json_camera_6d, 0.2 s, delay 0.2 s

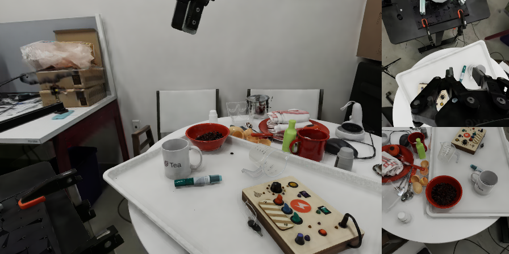R -10 -153 327, -31 88 36, -38 -46 80, 41. Camera 396, -7 -92 -39
{"arm": {"position": [-0.010, -0.153, 0.327], "rotation": [-0.873, -0.109, -0.475, -0.380, -0.460, 0.803], "gripper": 0.041}}

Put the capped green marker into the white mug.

{"arm": {"position": [0.021, -0.126, 0.381], "rotation": [-0.895, -0.164, -0.415, -0.306, -0.449, 0.839], "gripper": 0.040}}
